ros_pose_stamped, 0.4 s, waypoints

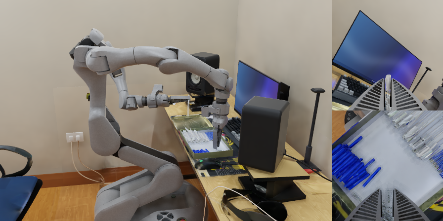R 586 -179 32, -4 3 -100, 59 81 0, 22. L 491 125 193, 96 -27 11, -28 -77 57, 11. Camera 108 -1759 819, 13 93 -34, 99 -13 0
right_pose: {position: {x: 0.5857, y: -0.1789, z: 0.0318}, orientation: {x: -0.308, y: -0.951, z: -0.006, w: 0.022}}
right_gripper: {position: 0.0222}
left_pose: {position: {x: 0.4915, y: 0.1253, z: 0.1935}, orientation: {x: 0.657, y: 0.111, z: 0.674, w: 0.319}}
left_gripper: {position: 0.0111}

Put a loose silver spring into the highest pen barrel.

right_pose: {position: {x: 0.5860, y: -0.1762, z: 0.0151}, orientation: {x: -0.296, y: -0.955, z: -0.007, w: 0.021}}
right_gripper: {position: 0.0124}
left_pose: {position: {x: 0.4914, y: 0.1252, z: 0.1935}, orientation: {x: 0.657, y: 0.111, z: 0.674, w: 0.318}}
left_gripper: {position: 0.0000}
